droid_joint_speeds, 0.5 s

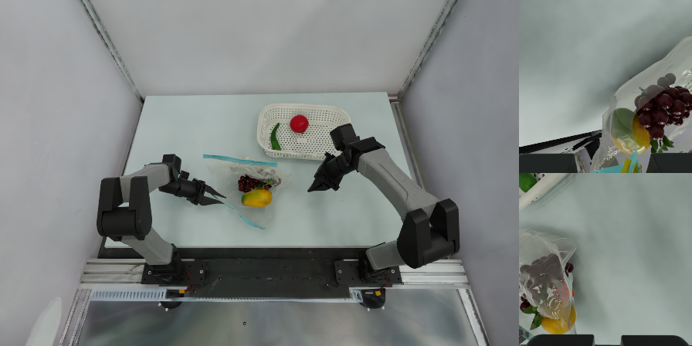R joints 18 81 64 -56 -21 53, 226 -132 147, 14 43 -89, -49 -76 -44, 0. L joints 2 94 45 -42 54 -52, 218 156 95, 1 -80 -59, 82 -33 47, 15. Camera -177 1 955, 50 3 -87, 0 -100 -3

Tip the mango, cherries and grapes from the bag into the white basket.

[0.00, 0.00, 0.00, 0.00, 0.00, 0.00, 1.00, 0.02, -0.07, 0.16, -0.53, 0.13, -0.34, 1.00]
